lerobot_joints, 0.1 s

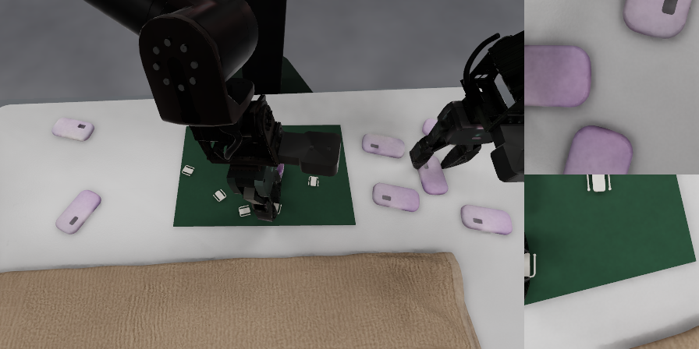R joints -82 -12 103 -71 -59 54 23, 496 4 17, 6 24 -97, 96 -26 0, 19. L joints -75 56 -95 -78 132 57 44, 416 326 9, 0 0 -100, -1 -100 0, 46. Camera 715 -23 559, -47 1 -88, 4 100 -1
{"right_j1.pos": -82.2, "right_j2.pos": -12.2, "right_j3.pos": 102.6, "right_j4.pos": -70.7, "right_j5.pos": -59.3, "right_j6.pos": 53.9, "right_j7.pos": 22.8, "right_grip.pos": 20, "left_j1.pos": -75.2, "left_j2.pos": 55.7, "left_j3.pos": -94.8, "left_j4.pos": -78.2, "left_j5.pos": 131.7, "left_j6.pos": 56.9, "left_j7.pos": 44.3, "left_grip.pos": 49}

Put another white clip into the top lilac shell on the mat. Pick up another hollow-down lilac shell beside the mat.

{"right_j1.pos": -82.1, "right_j2.pos": -12.1, "right_j3.pos": 102.6, "right_j4.pos": -70.4, "right_j5.pos": -59.1, "right_j6.pos": 53.8, "right_j7.pos": 23.1, "right_grip.pos": 15, "left_j1.pos": -75.2, "left_j2.pos": 55.7, "left_j3.pos": -94.8, "left_j4.pos": -78.2, "left_j5.pos": 131.7, "left_j6.pos": 56.9, "left_j7.pos": 44.2, "left_grip.pos": 41}
